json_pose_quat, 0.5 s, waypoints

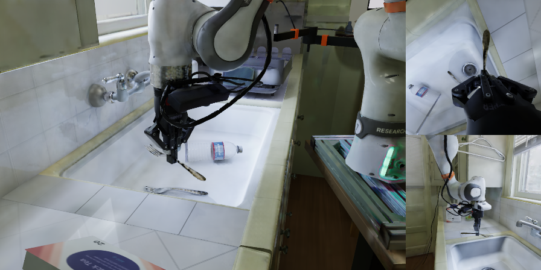R 516 91 56, 2 1 -100, 74 67 2, 6. Camera 454 791 409, -1 -92 -39, -100 1 0
{"arm": {"position": [0.516, 0.091, 0.056], "rotation": [0.008, 0.406, 0.914, 0.006], "gripper": 0.006}}

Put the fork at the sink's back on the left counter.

{"arm": {"position": [0.548, 0.198, 0.053], "rotation": [-0.001, 0.214, 0.977, -0.003], "gripper": 0.000}}
